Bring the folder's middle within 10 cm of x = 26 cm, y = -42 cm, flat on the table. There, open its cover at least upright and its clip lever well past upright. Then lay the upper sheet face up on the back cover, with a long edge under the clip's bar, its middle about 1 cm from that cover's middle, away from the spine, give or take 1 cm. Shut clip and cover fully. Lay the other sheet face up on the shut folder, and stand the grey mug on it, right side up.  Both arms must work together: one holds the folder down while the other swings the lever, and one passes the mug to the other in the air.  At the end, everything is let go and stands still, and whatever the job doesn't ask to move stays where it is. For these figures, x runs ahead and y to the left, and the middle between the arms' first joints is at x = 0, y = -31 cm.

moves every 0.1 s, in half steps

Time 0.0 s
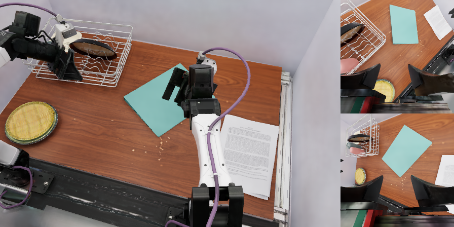C555 R505684395482557580590542490087 L418680419570564532555481418087

R514506491495500497492 L508508501508504506500
R524512482488500495492 L516516500515508511500
R544520469479502487481 L530530501527514520491
R559522459472502484486 L539530507540520524491
R567520452469500481477 L542526517553522526487
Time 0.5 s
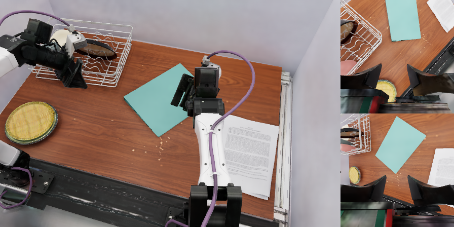C555 R512689390487567573592536483064 L422688416565570529549490413078

R569516451468498480486 L542516525560522526493
R566518448467496478477 L540510532564520525489
R565520447465494480486 L541506537566520523494
R566520445465496480477 L542506538566520523490
R571520444464496478486 L545504538566520523494
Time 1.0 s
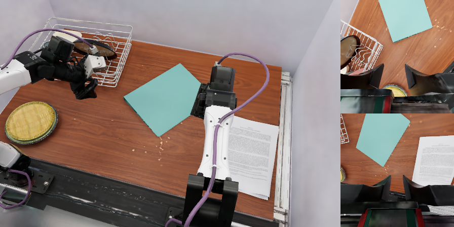C555 R524694381495582558595523476032 L430698415558573537532521408063

R571518444464496478477 L545502538566520523489
R574518445464496475486 L547504539563520523493
R577518442464498475477 L547510539563520523489
R577518442464498475486 L550516539562520524494
R557506459473498480493 L549528537562520524493
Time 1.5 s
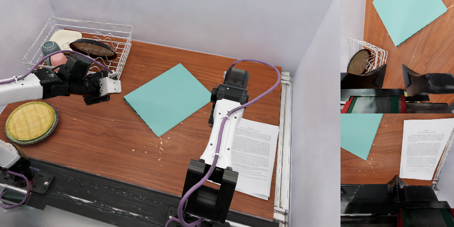C555 R537700372504592539596507473000 L438705416552570548509551415049

R536498475484498487500 L549528537560520523500
R518488488492496491500 L548534536562520522500
R512484495499498493500 L551534536561520520500
R512484498 L549530535559520518500
R512484498 L548522533555518514500
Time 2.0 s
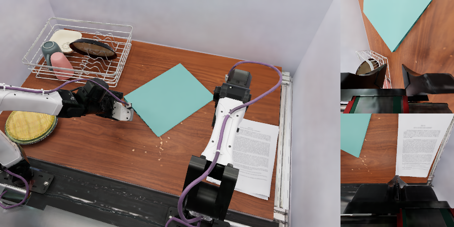C555 R539700370507594534597502474000 L445721416547568556483570431047

R510486500 L542506532550514508500
R507490499 L535486530540508498500
R502494499 L531480529536506496500
L529480525530504496500
L527488520527506498500
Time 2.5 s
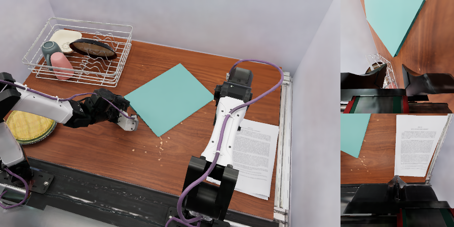C555 R540699369509594534597500474000 L449725419548560564473579445047

L521496513523506499500
L519494513522504498500
L519492513522504498500
L520490512520502496500
L520490512519504498500
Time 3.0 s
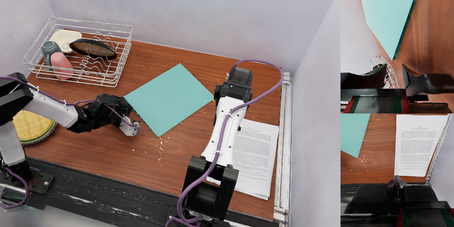C555 R540699369509594534597500474000 L451729419548558566467581452047

L516486510517502496500
L512482511513500494500
L510480510512498493500
L510480510509498492500
L509480508509498492500
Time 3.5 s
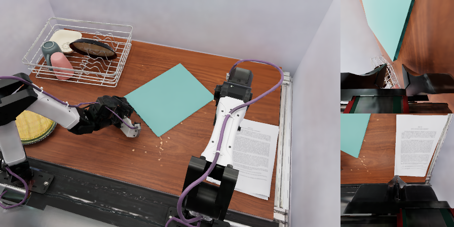C555 R540699369509594534597500474000 L451729419549556567466583456047

L509482508508498494500
L508484506506498495500
L505490506
L503494503
L503496503
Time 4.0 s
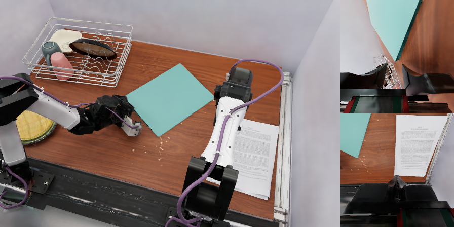C555 R540699369509593534597500474000 L452727420549553569468585458047

hold
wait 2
L507504505
L512510508
L521516516
L530516524500498497500
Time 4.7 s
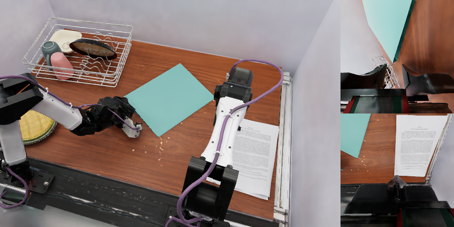C555 R540699369509593534597500474000 L453731421548555568466584457047

L538504531503498495500
L541496531502498493500
L538490531502498493500
L534490529
L530500524
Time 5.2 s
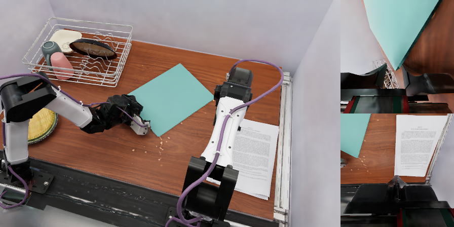C555 R540699369509593534597500474000 L460732425549553569468585458047

L527508520
L520510515
L517508512
L516510507
L518512506
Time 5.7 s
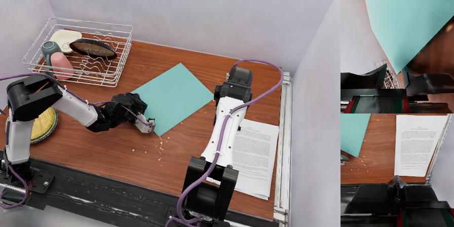C555 R540699369509593534597500474000 L464732427549551571469586459046

L515512503496500501485
L510512500496500501485
L505510496496500501470
L503500495496500498480
L502496493496500498480
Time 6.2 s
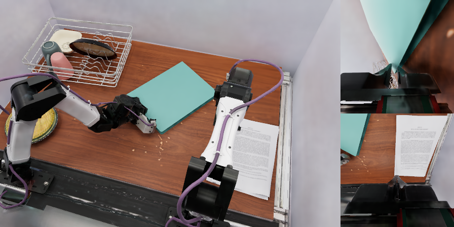C555 R540699369509593535597500474000 L464734428548551571468586460016

L498494491496500498490
L498496491493500498485
L495506488490502500489
L495506488490502500489
L494506489490502500489
L494506489491502502490
L494506489490502500490
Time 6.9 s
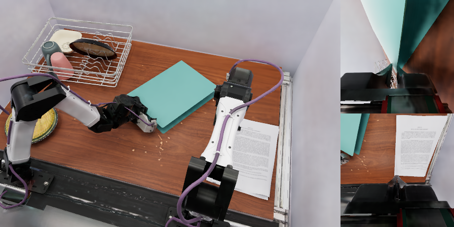C555 R540699369509593535597500474000 L465732428548549572470587461012

L494506489491502502490
L494506489491502502490
L494508489493502504490
L495512491495502504490
L495514494497502505490
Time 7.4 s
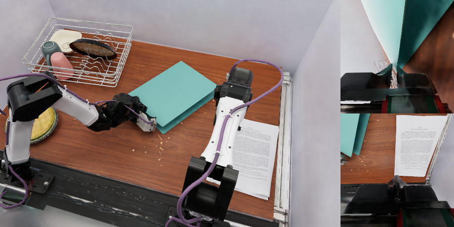C555 R540699369509593535597500474000 L464731427549551571471586458012

L496514495499502506490
L496514495499502506490
L496514495
L496512495
L497512497
L497512497
L497510497
L497510497
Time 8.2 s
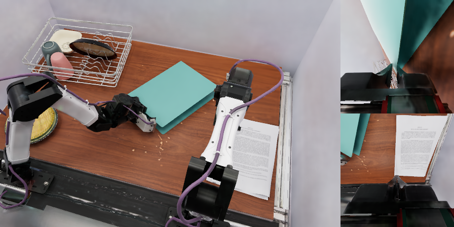C555 R540699369509593535597500474000 L464731427549551571471586458012

L497510497
L499510498
L499510498
L499508498
L499508498
L499508498
L499508498
L499508498
L498506481498498501490
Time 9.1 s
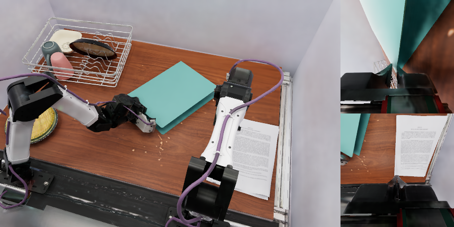C555 R540699369509593535597500474000 L464732427549551571470586459012

L496502464498494501490
L492498437497488500490
L490496415496484498490
L490492431495484494490
L486490429494482492490
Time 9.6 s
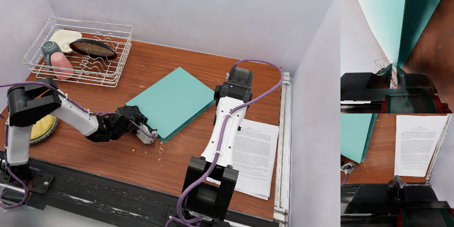C555 R540699369509593535597500474000 L464733415545552573467585460012

L483490429495478491490
L481488446495478491490
L483488436497476490490
L482488432495474488490
L484486449496476485490
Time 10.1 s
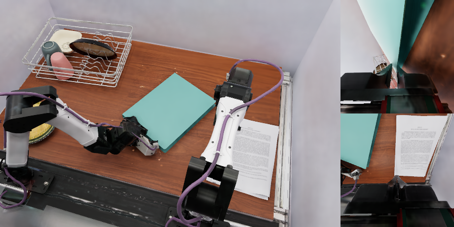C555 R540699369509593535597500474000 L463733402538552576467585458013

L488484438494476484490
L489482434496474483490
L495480447495476481490
L499480439495476478490
L504478442494476477490
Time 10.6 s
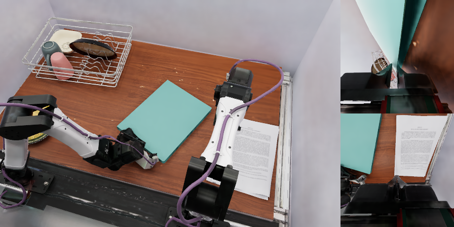C555 R540699369509593535597500474000 L459734390530553579467584457013

L509478448495476475490
L510478450495478475490
L511478460498478476490
L513478466499480477490
L517478476501482476490
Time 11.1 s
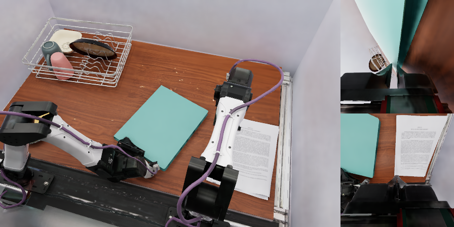C555 R540699369509593535597500474000 L458734380524554581470583454013

L519478479500484474490
L520478483500486474490
L523478484498486473490
L526478484498486473490
L527478483498486473490
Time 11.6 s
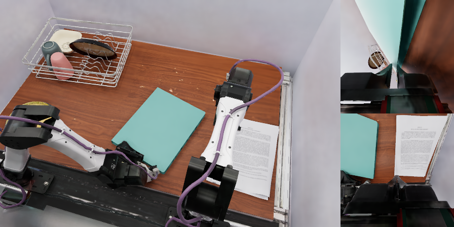C555 R540699369509593535597500474000 L457734377521553582471584453013

L529476481498488473490
L530476486498490473490
L531476493498490473490
L532478497498492473490
L534478500498492473490
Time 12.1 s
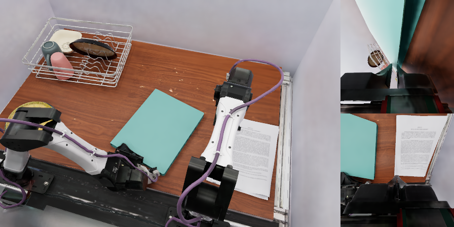C555 R540699369509593535597500474000 L456734375519553583472584453012

L534478500498492473490
L534478500498492473490
L533478502498494473490
L528480503501496479490
L523484502500498484490
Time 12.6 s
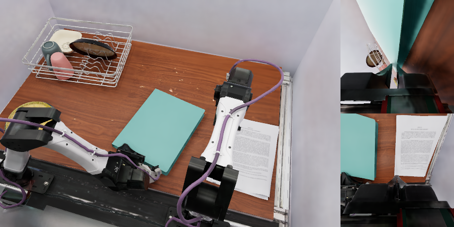C555 R540699369509593535597500474000 L458733374520553582478584451012

L521484501501500486490
L517486502501500489490
L510488502502500493490
L504490502
L501490502
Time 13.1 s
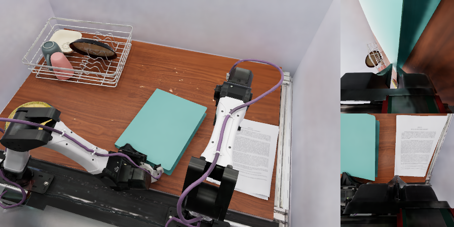C555 R540699369509593535597500474000 L460732374523552583483586451011

L501492502
L501492502
L498492501
L498492501
L498494501
L498496501
hold
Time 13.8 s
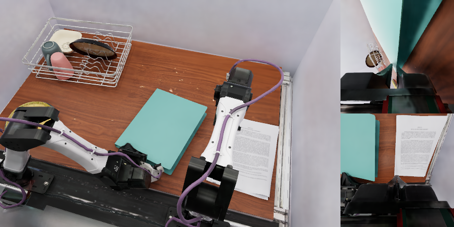C555 R540699369509593535597500474000 L461731374523551583484586451011

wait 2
L496496501501500494490
L494494502501498486490
R492510499504500505500 L491490502501494473490
R482518497506500508500 L487490503502492465490
R466534494511500514500 L484492503503490459491
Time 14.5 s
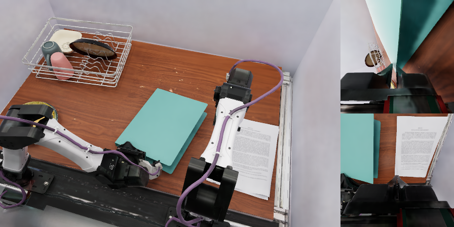C555 R540700369508593536597502474000 L461728374528548583494587451010

R454544491517500520500 L481494502504488455491
R448550494519500523500 L481494502505488452492
R443548500523500525500 L481494502506486451492
R443546506526498525500 L483492504506484451493
R441546507526498525500 L483490504508484450494
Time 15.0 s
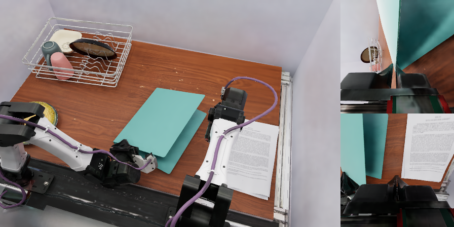C555 R531709366498589545595515474000 L458725376533538586519587455007

R438544510527498527500 L483490504506482448494
R438544512527498527500 L481490505506482448495
R430542519526498525500 L481488505504482448496
R424540524523498522500 L480488504501482448496
R416532536520498518500 L478490505498484450497
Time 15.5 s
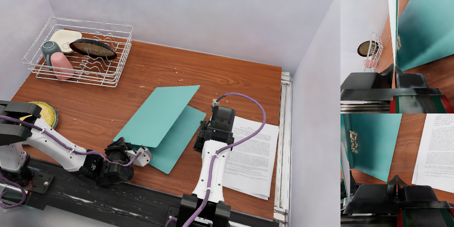C555 R520718366486582555593530478000 L455723377534527590545580460004

R412528544514500514500 L478490505496484451497
R430520544512504511500 L481496505495488460498
R437522547508508506500 L481498505492488462498
R440526547504512502500 L481500505491490464498
R433528548503510500500 L478502505491492464499
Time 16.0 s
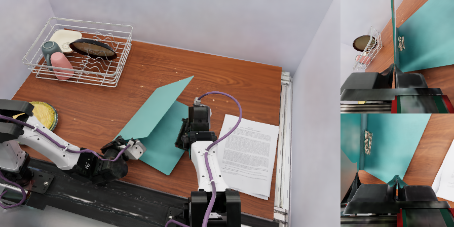C555 R504722372479579558592537483000 L454720377534523591562567460002

R427528550502510499500 L478504508489492465499
R434524555504512499500 L476504509488492466499
R435516559507512499500 L480504511486492465499
R431508567510512500500 L477504513484492462499
R429504574513512500500 L473506514481494458499
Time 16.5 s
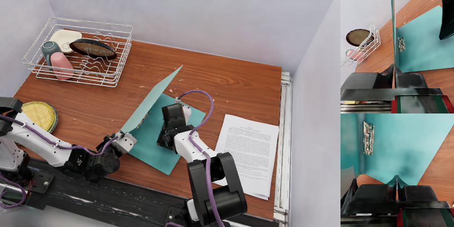C555 R489729378480581555592535482000 L451718379535523591574552458002

R446498563513512500500 L478508511483496467499
R455506555511512501500 L479508512482496466499
R461510550511510501500 L483506511479498463499
R464514545510508500500 L480506514477498462514
R471518537509506498500 L480502514474500462510
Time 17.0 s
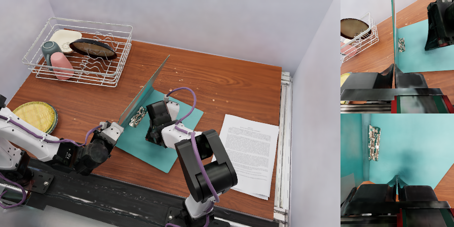C555 R480734384481581556592535481000 L446717382538525589583533455008

R483514527510506500500 L483488514471500465521
R492512522510506500500 L482484512466504471510
R497514515510506500500 L476476515461506478520
R501524507506504498500 L470472514456508484512
R504534499 L469472510452510485509
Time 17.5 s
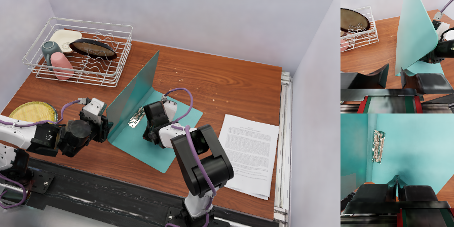C555 R478735387480578560591538481000 L442704387544530585588503454034

R506542492 L475472505447514486500
R508534491 L473492499445516486500
R508524494 L471512496442520486500
R506522492 L471534493440522484506
R508522491498502494500 L472540492439524480506
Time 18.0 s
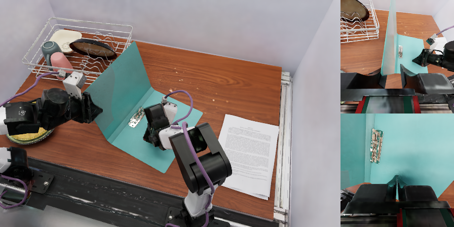C555 R478737387480577561590538481000 L433696393551543575586477455038

R508522491498502494500 L477542491441526473508
R510522490498502494500 L483542488443528469500
R510522490496502495500 L483550486446530469500
R508522488495502494500 L483562483448532468500
R510522487492502494500 L482570481450534468500
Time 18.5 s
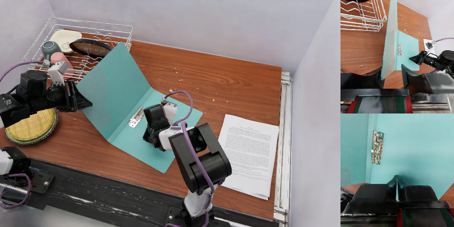C555 R478737388480575563590539481000 L423699399561550562578451463043

R509522485492500494500 L483568483454534466500
R510522484491500495500 L486558486459534463500
R510522484491500495500 L487550487465536461500
R510522484491500495500 L490538475474534465500
R510522484491500495500 L488528463480532467500
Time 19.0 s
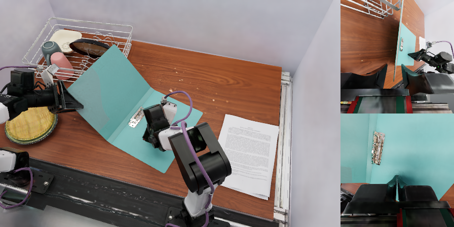C555 R478737388481575563590539481000 L414708402572551547566430473043

R510522484491500495500 L489518439487530475500
R510522484491500495500 L486514426490526482500
R510522484491500495500 L500514415491522495500
R510522484491500495500 L513516409489522506500
R510522484491500495500 L541522414487520521494
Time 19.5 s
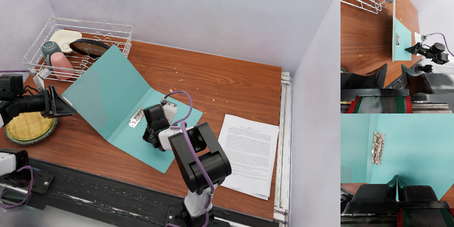C555 R478737388481575563590539481000 L412706394578546543561429465043

R512522483491500495500 L559532423484518537494
R512522483491500495500 L567532440483512548491
R512522483491500495500 L565520462488502554495
R512522483491500495500 L559516480492492559492
R512522483491500495500 L557526487494488562495
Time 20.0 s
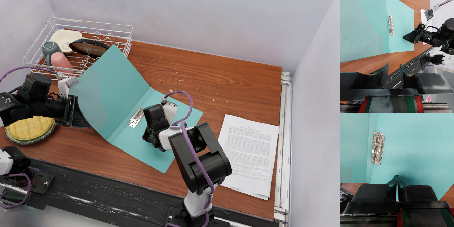C555 R478737388481575563590539481000 L428705381569566530570447453031

R512522483491500495500 L554540500495486563493
R512522483491500495500 L553546511500488562500
R512522483491500495500 L553554529502488556500
R512522483491500495500 L553560542502490550500
R512522483491500495500 L539560538499492540500
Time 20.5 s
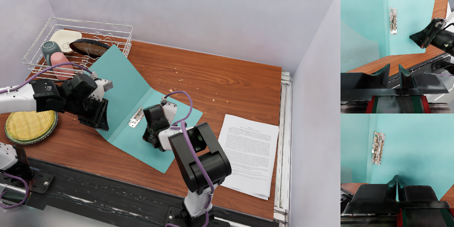C555 R478737388480575563590539481000 L441711383544584531584474453026

R510522481491500495500 L536562540498496535500
R512522483491500495500 L539560541498498533500
R512522483491500495500 L544560541500502531500
R510522481489500493500 L533556530499504527500
R512522483489500493500 L522554521498504525500
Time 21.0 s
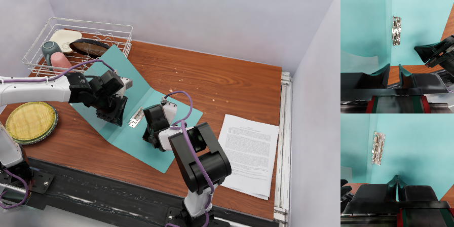C555 R478737388480575564590539481000 L450718392530590533588487454026

R512520483489500493500 L516548516498504523500
R512522483489500493500 L518544516497504521500
R510522481489500493500 L516546513497504521500
R512522483489500493500 L509546505495504519500
R512522483489500493500 L505542503495504519500
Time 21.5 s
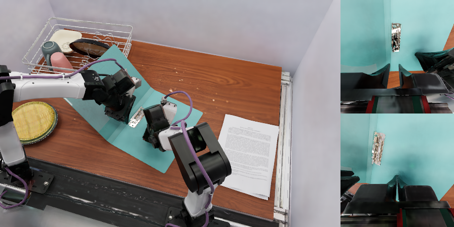C555 R478737388480575564590539481000 L454721397525591534588493453026

R512522483489500493500 L503540500496504517500
R512522483489500493500 L504540499496504517500
R512522483489500493500 L503542497496504517500
R512522483489500493500 L503542497494504518500
R512522483489500493500 L501538494494504515500
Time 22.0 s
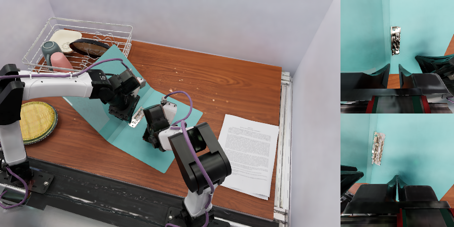C555 R478737388480575564590539481000 L457723399522592534588497452026

R512522483489500493500 L495536491493502514500
R510522481489500493500 L491532489495502512500
R512522483489500493500 L491532489495502512500
R512522483489500493500 L493532488493502511500
R512522483489500493500 L493532488493502511500
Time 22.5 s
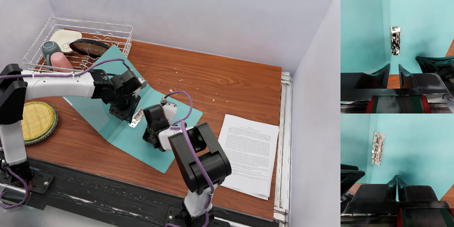C555 R478737388480575564590539481000 L457724399520592533588498452026

R512522483489500493500 L494528489495502509500
R510522481489500493500 L495520491495502507500
R512522483489500493500 L498508494
R512522483489500493500
R512522483491500495500
R512522483489500493500
R510522481489500493500 L502506506
R510522481489500493500 L505512512500502500500
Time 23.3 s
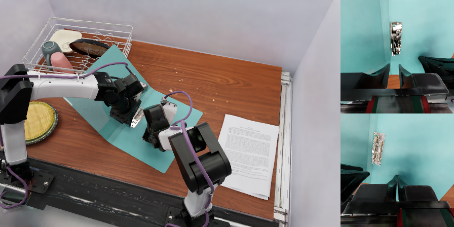C555 R478737388481575564590539481000 L456728398517594531587501451026

R512522483489500493500 L507524521498504501500
R512522483491500495500 L512530527
R510522481489500493500 L514528530497504497500
R512522483489500493500 L513524528498502494500
R512522483489500493500 L515516524501502492500
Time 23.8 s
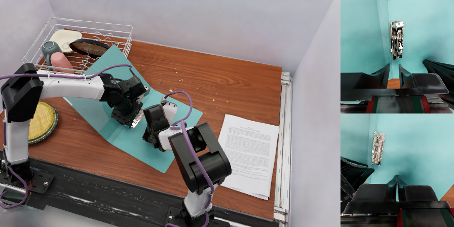C555 R478737388481575564590539481000 L455733400513595529586503449026

R512522483489500493500 L517512517501500492500
R510522481489500493500 L516516513501500492500
R512522483489500493500 L513520510501500492500
R510522481489500493500 L510522510499500493500
R510522481489500493500 L506522508
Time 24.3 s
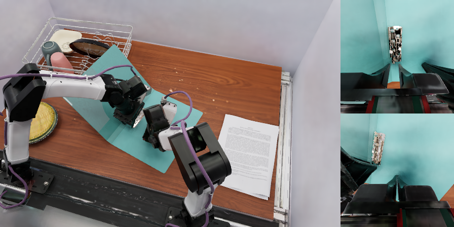C555 R478737388481575564590539481000 L457734401516594530585502448026

R512522483491500495500 L501522504
R512522483491500495500 L498520504
R512522483491500495500 L497518503
R510522481489500493500 L496518501
R510522481489500493500 L494516502
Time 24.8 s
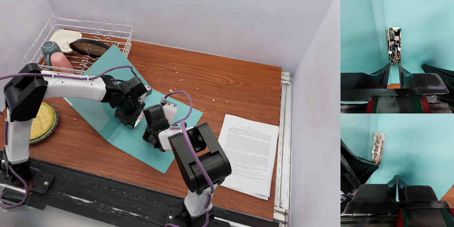C555 R478737388481575564590539482000 L458736402517594529585501448026

R512522483489500493500 L496512501
R512522483489500493500 L500504500
R512522483489500493500 L497504500
R512522483489500493500 L497504500
R510522481489500493500 L494502499
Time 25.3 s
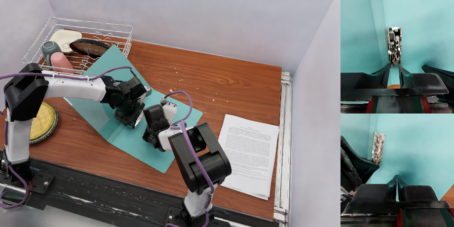C555 R478737388481575564590539482000 L458737402518594529585499448026

R510522481489500493500 L494502499
R512522483489500493500 L494502499
R512522483491500495500 L496502501
R512522483491500495500 L496502501
R512522483491500495500 L496502501
R510522481489500493500 L497502500
R510522481488500495500
R512522483488500495500 L497502500
R510522481489500493500 L497502500
R510522481489500493500
R510522481489500493500
R512522483488500495500
R512522483489500496500
R510522481488500495500
R510522481488500495500
R510522481488500495500 L497498500501500502495
R512522483488500495500 L497496500501500502495
R510522481488500495500 L497496500501500502495
R510522481489500496500 L496496501
R510522481488500495500 L496496501501500502495
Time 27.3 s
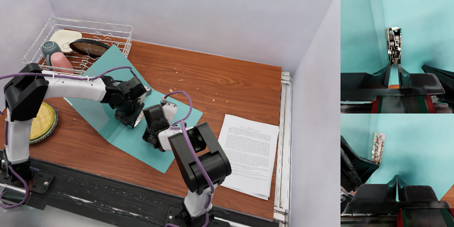C555 R478737388481574564590539482000 L458737402519594528585499448021

R512522483489500496500 L496496501501498502495
R512522483488500495500 L496496501501500502492
R510522481488500495500 L496496501501500502492
R510522481488500495500 L497496500501500502493
R512522483488500495500 L500494497500500500495
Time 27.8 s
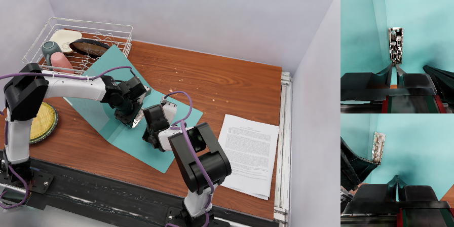C555 R478737388481574564590539482000 L457737402517594529586500448011

R510522481489500496500 L500494497500500500495
R510522481488500495500 L502494496500500500495
R510522481488500495500 L503494495499502498495
R512522483488500495500 L503494495499502498495
R510522481488500495500 L503494495499502498495
R510522481488500495500 L503494495499502498506
